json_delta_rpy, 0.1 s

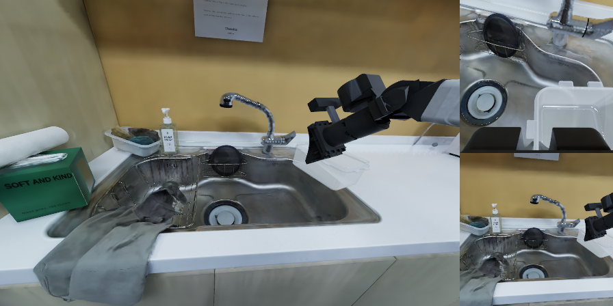R 584 61 103, 71 19 -68, 28 -96 2, 4. Camera 222 369 311, 89 -13 -43, -13 -99 5

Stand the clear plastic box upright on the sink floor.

{"arm": {"position": {"x": 2.2, "y": 7.2, "z": -1.2}, "rotation": {"roll": 0.0, "pitch": -0.2, "yaw": 0.1}, "grip": 0.00}}
